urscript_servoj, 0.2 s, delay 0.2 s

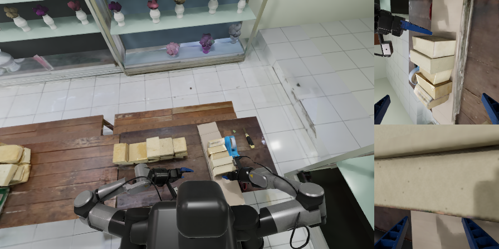R joints -56 -98 94 -119 74 -20 96, 250 -261 107, 15 45 -88, 19 -89 -42, 62. L joints -25 71 -37 -142 -100 -38 17, 244 15 258, 11 -81 -57, -18 55 -81, 101. Camera 74 8 1259, 45 0 -89, -2 -100 -1
servoj([-0.9814, -1.7105, 1.6414, -2.0840, 1.2879, -0.3489, 1.6706]) # right
rq_move(99) # right
servoj([-0.4343, 1.2367, -0.6539, -2.4839, -1.7510, -0.6682, 0.2924]) # left
rq_move(1) # left

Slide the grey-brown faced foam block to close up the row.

servoj([-0.9977, -1.8519, 1.6603, -2.1316, 1.1251, -0.3471, 1.7112]) # right
rq_move(98) # right
rq_move(0) # left
